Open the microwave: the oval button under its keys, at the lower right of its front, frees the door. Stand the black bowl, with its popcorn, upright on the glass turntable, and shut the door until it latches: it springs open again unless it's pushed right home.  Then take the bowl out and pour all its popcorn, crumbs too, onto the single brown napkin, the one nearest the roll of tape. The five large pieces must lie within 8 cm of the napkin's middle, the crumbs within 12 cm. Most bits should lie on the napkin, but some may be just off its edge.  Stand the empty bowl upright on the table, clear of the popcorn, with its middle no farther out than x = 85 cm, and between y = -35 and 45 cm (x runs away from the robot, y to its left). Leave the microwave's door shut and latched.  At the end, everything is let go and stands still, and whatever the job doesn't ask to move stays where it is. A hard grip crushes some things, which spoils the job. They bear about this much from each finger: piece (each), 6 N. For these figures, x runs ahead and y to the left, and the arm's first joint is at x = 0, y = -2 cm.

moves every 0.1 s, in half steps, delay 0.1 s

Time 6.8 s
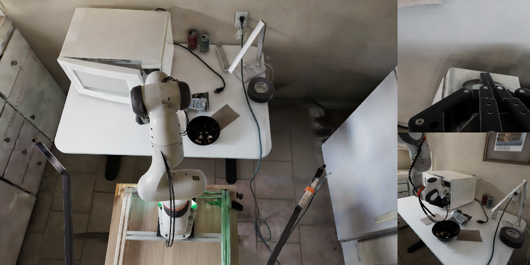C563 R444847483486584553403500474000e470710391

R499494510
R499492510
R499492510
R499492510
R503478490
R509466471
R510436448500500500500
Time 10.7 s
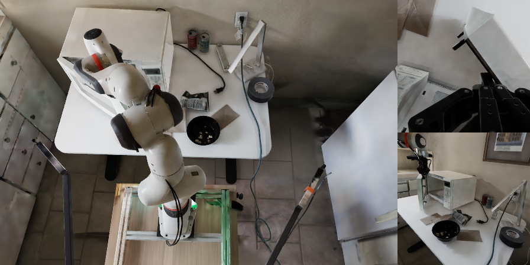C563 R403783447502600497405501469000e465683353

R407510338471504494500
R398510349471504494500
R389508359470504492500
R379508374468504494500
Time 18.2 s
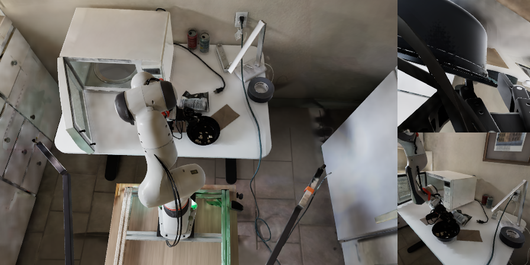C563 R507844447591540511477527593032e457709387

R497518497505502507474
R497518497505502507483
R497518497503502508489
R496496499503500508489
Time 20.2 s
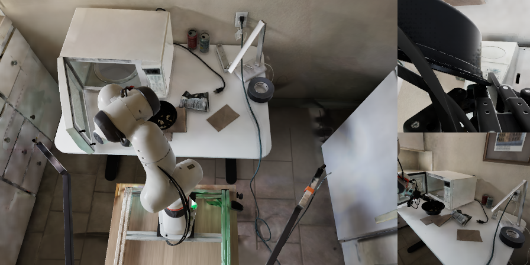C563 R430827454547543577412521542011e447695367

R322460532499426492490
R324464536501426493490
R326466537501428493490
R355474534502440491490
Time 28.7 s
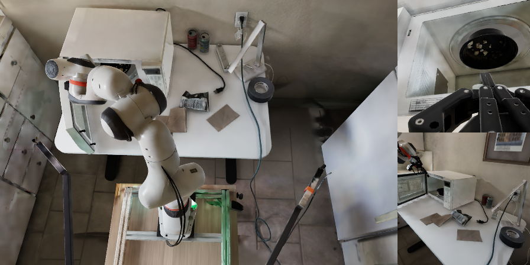C563 R377784477518580558405499531000e453693367

R441454391444520525500
R429440368434522530500
R423434357427522535500
R419436351425522538500
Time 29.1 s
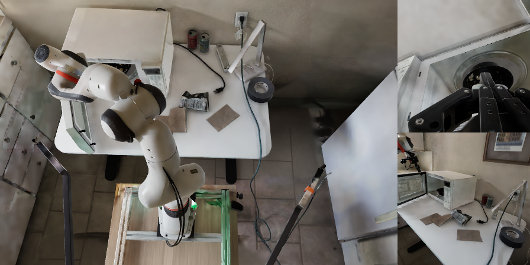C563 R368779460511594532411496545000e453692366

R417438352424524540500
R403446364433520535500
R390454376440516530500
R369476401459510520500
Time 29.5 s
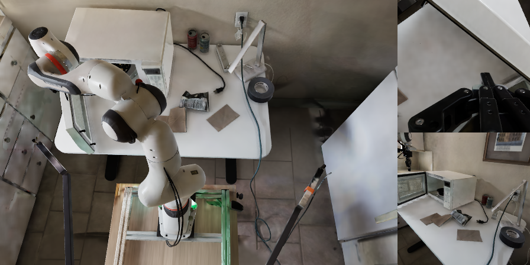C563 R356770438495600497418497558000e453692365

R351496422473506513500
R368532447483504507500
R391560461488502505500
R442588484490502502500
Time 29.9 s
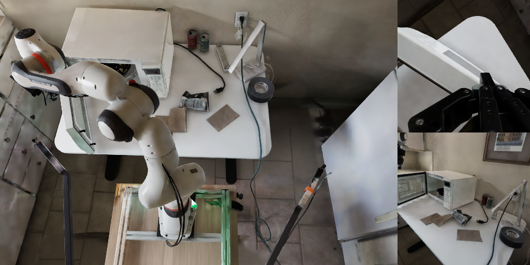C563 R338769424488598485420499560000e447696368

R479604506
R517586517
R548564518502500501500
R585532512508486499500
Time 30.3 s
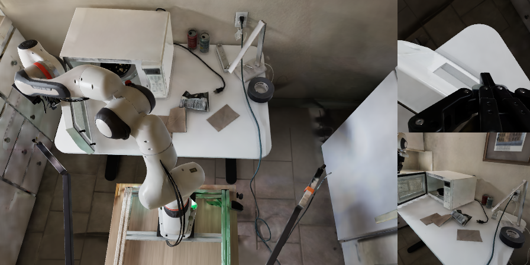C563 R335783423488597481421502561000e444700371

R613508507513470498500
R648494506520454496500
R679492506522444493500
R700496522528438492500
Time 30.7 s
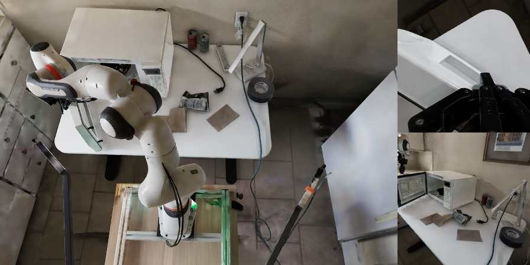C563 R349786426492598484413501549000e451695368

R711498534531434492500
R711498552531432495500
R703498564531434495500
R685496580530438496500
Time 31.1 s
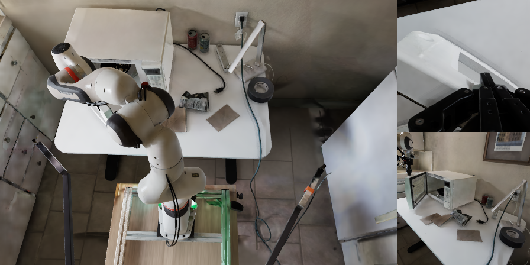C563 R377786432499600494402500520000e461685357

R667494585528440498500
R641494590526444501500
R625494594524448502500
R600494592520454504500
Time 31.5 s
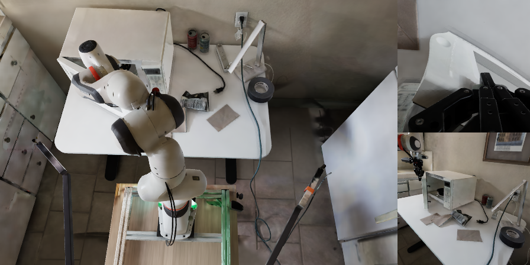C563 R401787445500600506400500492000e467681350

R585492589519458503500
R569492586517462504500
R558492586516464506500
R548496589513468506500
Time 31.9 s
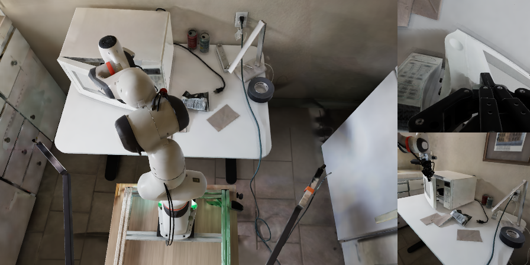C563 R415786458497599514404501474000e470681350

R541500591510472506500
R527500594508480507500
R519498598505484507500
R509498597503490505500
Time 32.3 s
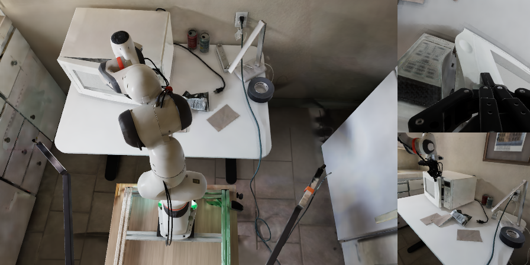C563 R423786468495598518407502463000e472682354

R503498595503492505500
R500500589502492504500
R500498592503494503500
R502494599506494502500
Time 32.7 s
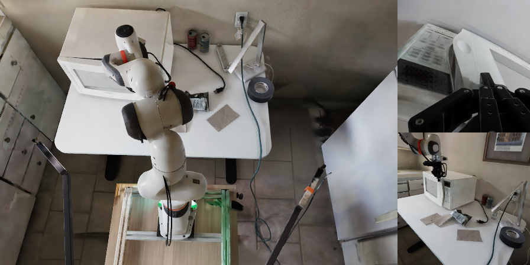C563 R424787475493598516408500462000e473685360

R502494605509494502500
R502494596509494502500
R499494581509494502500
R500500500500500500500
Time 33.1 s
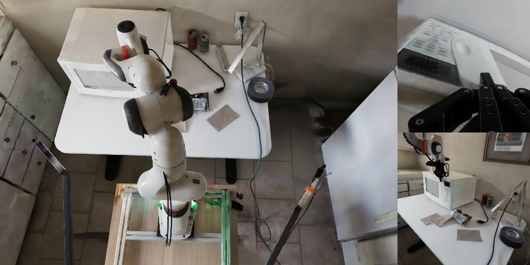C563 R425787480493599515408500462000e473687365

hold
hold
hold
hold
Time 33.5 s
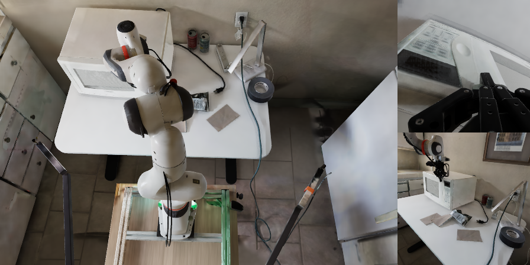C563 R425787480493599515408500462000e473687365

hold
R501498477
R504500453
R508510420
R512518397506500502500
R523548409512498505500
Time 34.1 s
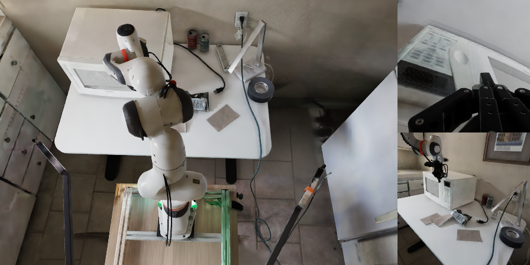C563 R425789474494599515408500462000e473685361

R534574429516494506500
R547608461521492510500
R556632487525490511500
R560644507528490514500
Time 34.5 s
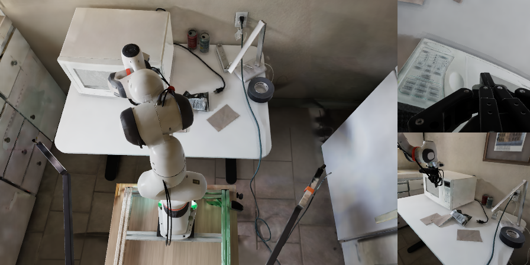C563 R428800465490597522408500461000e473683355

R558652518528488514500
R552648526528494511500
R544642532528500511500
R534628537526510509500
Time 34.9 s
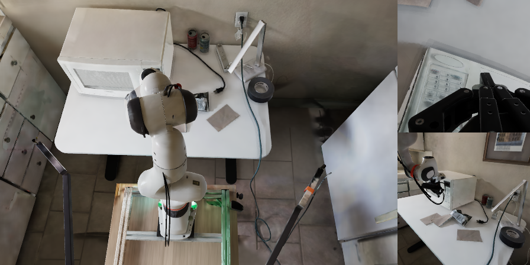C563 R438821466483592536409499459000e475687366

R526618538528518508500
R517600538525522505500
R513586535522526505500
R505556531515520505500
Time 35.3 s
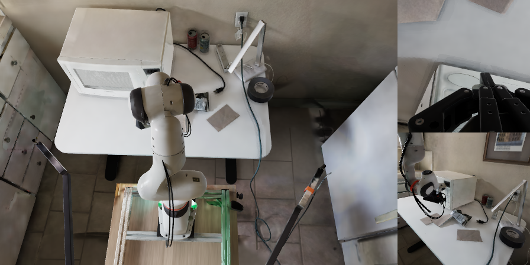C563 R443837469483586549405500468000e473698380

R502532528509512502500
R503514527506506500500
R505506525
R504504520
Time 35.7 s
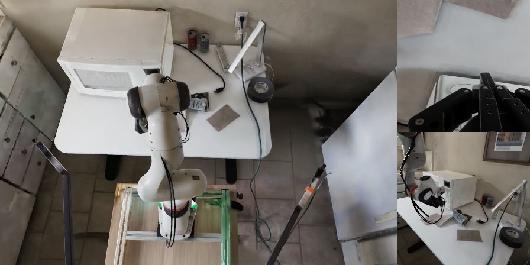C563 R443842470485583553404499474000e469703385

R501506517
R500508513
R499508507
R500506506
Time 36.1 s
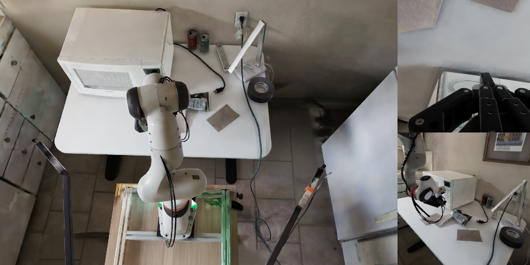C563 R443842472486583554403500475000e468704386

R502504501
hold
hold
hold
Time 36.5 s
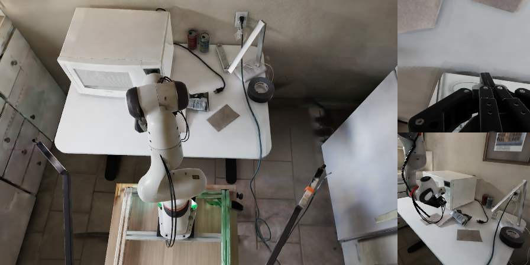C563 R443843473486583555403500475000e468705386

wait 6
R501500508
R503502518
R504504530
R506508536497498500500
R506514539
R506518539494498498500
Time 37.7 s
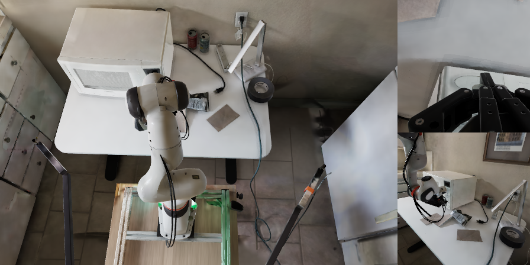C563 R443842476486582556403500475000e468705387

R503520534494496498500
R501520530496496499500
R500522524496496499500
R501524520496496499500
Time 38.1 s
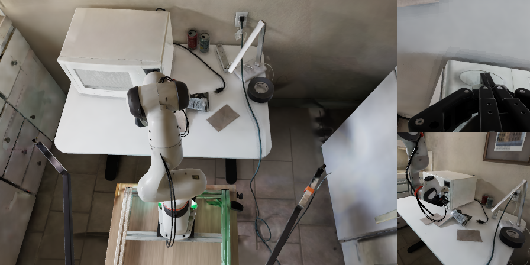C563 R444843481486582556403500476000e468707388

R503522524
R503520527
R505514522
R503510521
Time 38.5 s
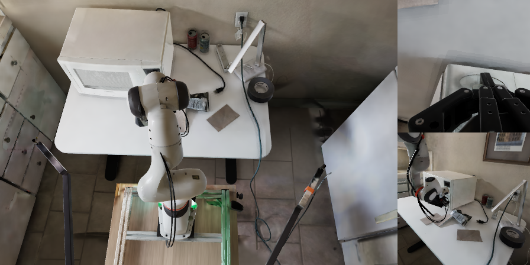C563 R444845482486582555403500476000e468709390

R503508518
R503508518
R503508518
R503508518
R503506518
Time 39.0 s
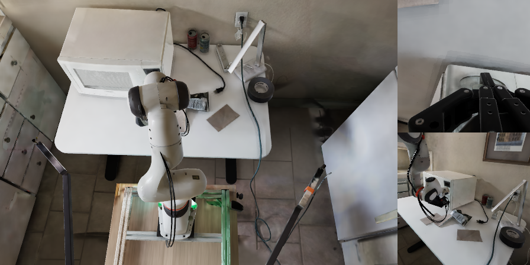C563 R444846482486583554403500475000e468709390

R503502515
R500498513
R498494511
R498492509
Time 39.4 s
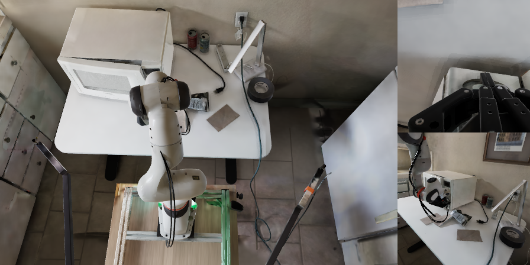C563 R444847483486584553403500474000e469710391

R498492509
R498490509
R498490509
R498490509
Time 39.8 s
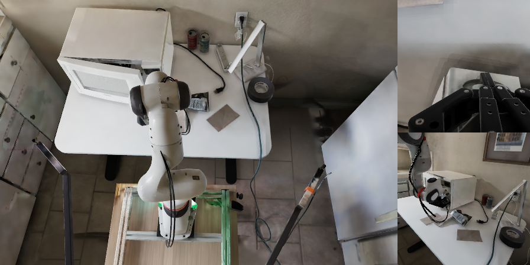C563 R444847483486584553403500474000e469710391

R498490509
R498490509
R498490509
R505478485
R509464462
R510434443498498499500
R511404425494498498500
R501366425485494495500
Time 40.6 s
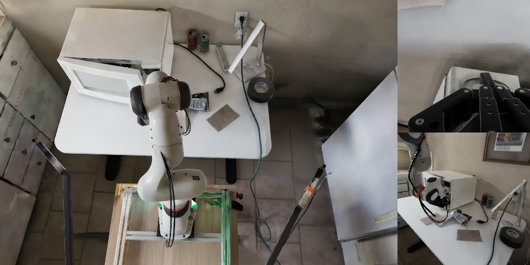C563 R445845482486584553403500474000e470707389

R492338430477492493500
R486326433471490491500
R485326426467488490500
R484338423465488488500
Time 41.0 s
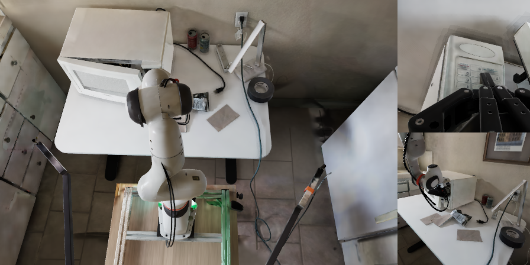C563 R443824480486588545405501470000e472693374

R483348428464488487500
R482352445465490488500
R479352460467492490500
R478354492472496492500
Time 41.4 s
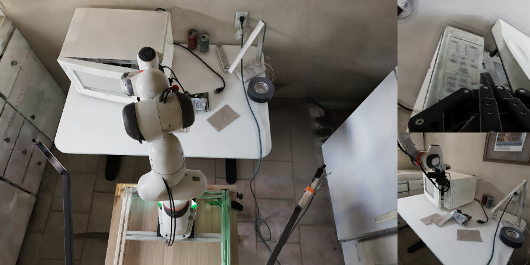C563 R440798475490595530407501464000e474683357

R476358519477498493500
R472384542484502497500
R466410555489506498500
R441464547490506499500
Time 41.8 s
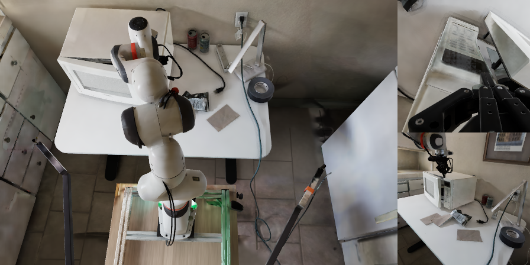C563 R438773480492597522407501463000e474682354

R416508536490506499500
R406550517492506501500
R407570504493506499500
R424582493493506499500
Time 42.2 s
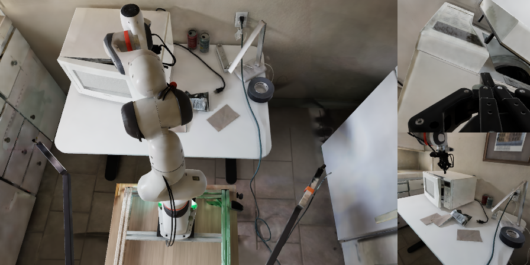C563 R430770487492597521407501463000e472685361

R438584492496506499500
R450574475496506499500
R454564458493506499500
R457544421490508497500
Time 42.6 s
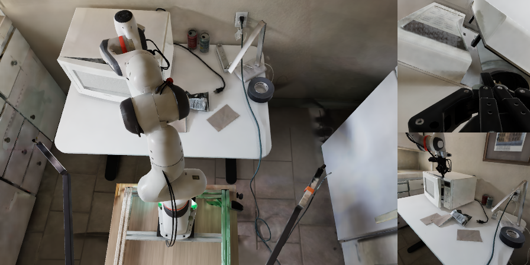C563 R423779488493598518407501463000e469688366

R461528389487508497500
R460518360482508493500
R462510335478508492500
R456506315477508490500
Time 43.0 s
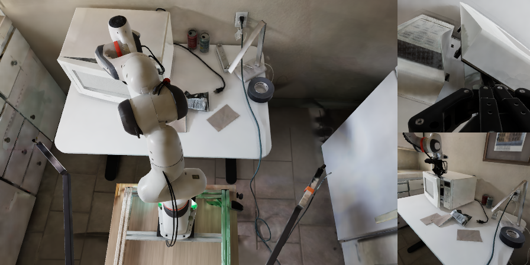C563 R418783479495599513407500464000e468687364

R449506305474510491500
R440508303474510491500
R434510304472512492500
R425512311472512492500
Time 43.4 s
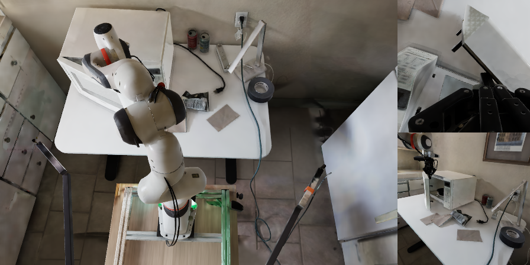C563 R409782458500600502406500465000e467684356

R420512317472512492500
R412512326472512489500
R405512334472512489500
R396510345471512491500
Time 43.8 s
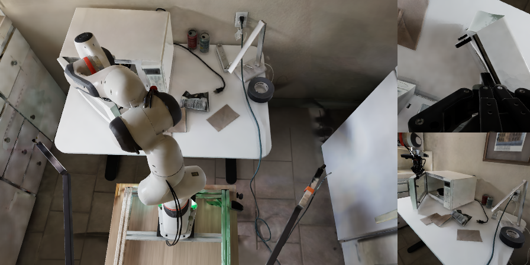C563 R396782437503599490406500467000e464682352

R389508357471512491500
R378510372471510491500
R374514383469510490500
R386516402471510491500
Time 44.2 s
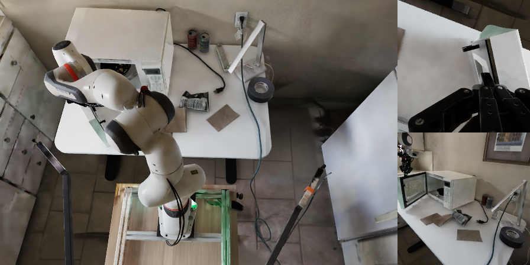C563 R380781419506598480405500469000e460684353

R403518419475510492500
R439516442480510493500
R466514457485508493500
R484510463488508495500
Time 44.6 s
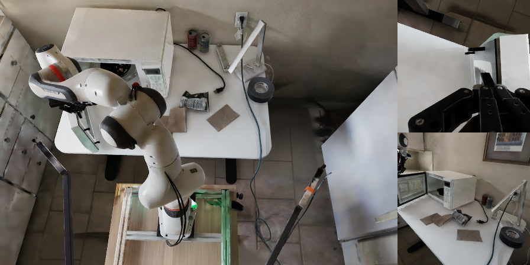C563 R367782412508596472405499470000e454688359

R492508464491508495500
R494506461491506495500
R497506461492506493500
R497508466494504495500
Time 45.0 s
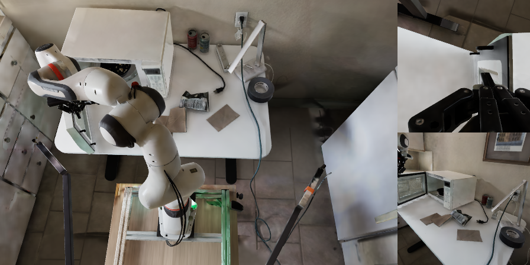C563 R366782411508595470404499472000e453689360

R497508476
R500506487
R504504495
R506502500
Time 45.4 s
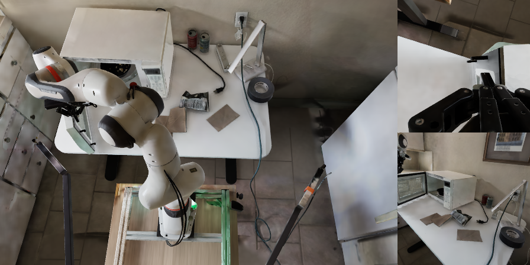C563 R365783407509594467404500473000e452689360

R507502501
R506500502
R504500501
R503498503
hold
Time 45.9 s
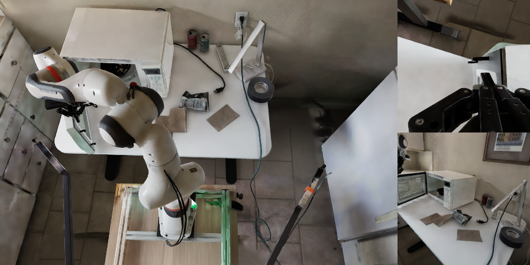C563 R365784407510594467404500473000e452689360

hold
R510492522517506502514
R519488543533510502505
R531480571553518503508
R541476588568520503500
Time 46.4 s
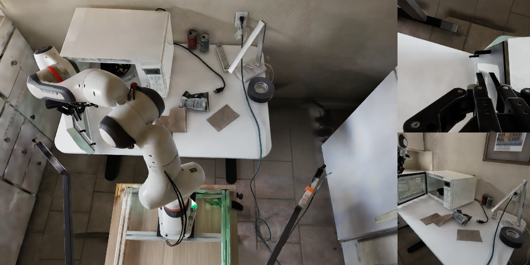C563 R366783411508596473403501477009e454688358

R548472594577522503511
R551470594580524503507
R549472593580524503512
R547474593580522503507
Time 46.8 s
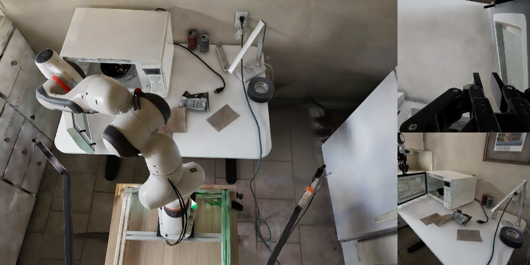C563 R372779426505600508401506491020e459683349

R537484592575516504511
R528492593573512504507
R517506591564504505510
R505518589559498506506
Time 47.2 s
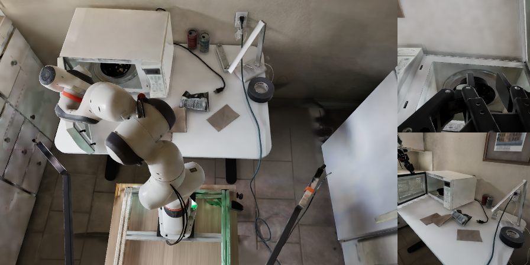C563 R379777442508589544400507504034e463680343

R494530587550490503506
R484542586544486504500
R472556587538480501500
R464566588534476500500
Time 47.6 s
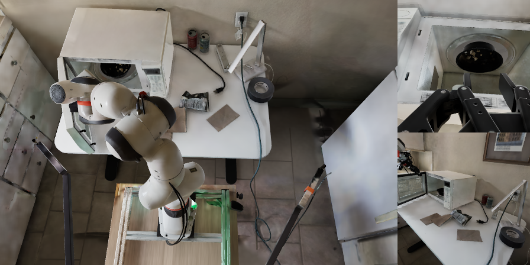C563 R382780455508573568400506505041e462681347

R454578590530470499500
R445584595528466498500
R436594598527462497500
R431604602524458494500
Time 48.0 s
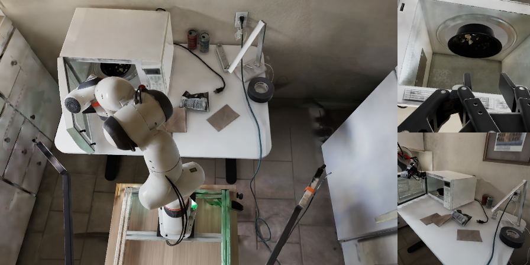C563 R381789468501560580401509494041e458686357

R425616602521456494500
R423622605519452493500
R421628607519452490500
R424630606518450489500
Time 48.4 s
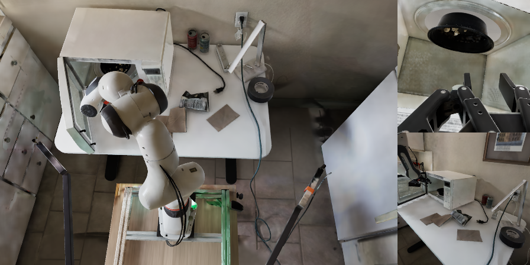C563 R376803482487549586404516477041e452697371

R432616592513458490500
R439600577509464492500
R450566549505476497500
R457540526500482500500
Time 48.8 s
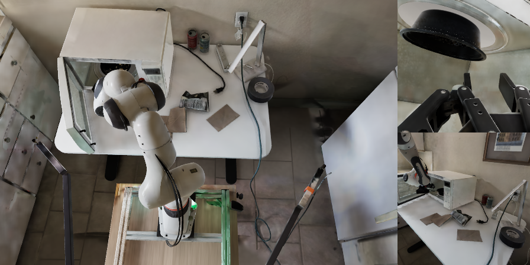C563 R371818495475542587411525463041e447710384

R462520507499488502500
R466510500496488502500
R471510496497490500500
R475512495497490500500
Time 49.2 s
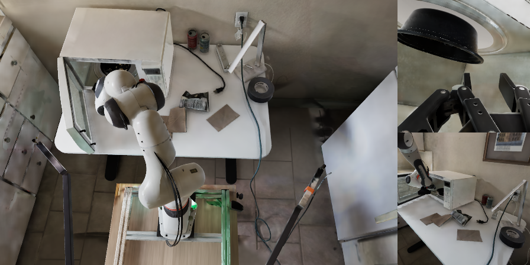C563 R369820497473542587412525460041e446715387

R483514498497494500500
R490514499
R496510502
R499504502
